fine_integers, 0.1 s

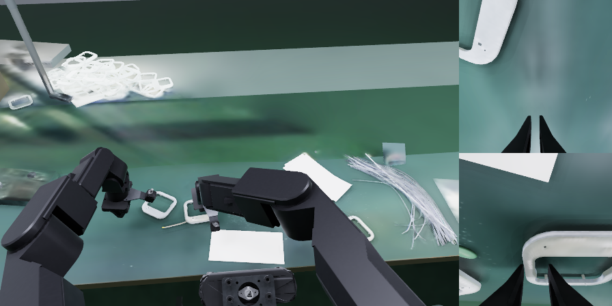R 594 49 17, 34 4 -94, -12 99 -1, 25. L 555 313 57, 0 14 -99, -100 3 1, 8. Camera -46 25 858, 72 -5 -69, -7 -100 -1
59443,4916,1666,-1703,27867,210,2493,55461,31341,5660,-21166,21812,1581,833

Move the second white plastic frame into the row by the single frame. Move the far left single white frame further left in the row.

59446,4061,4554,-1710,27880,246,3736,56812,28063,6253,-23979,20111,101,2006
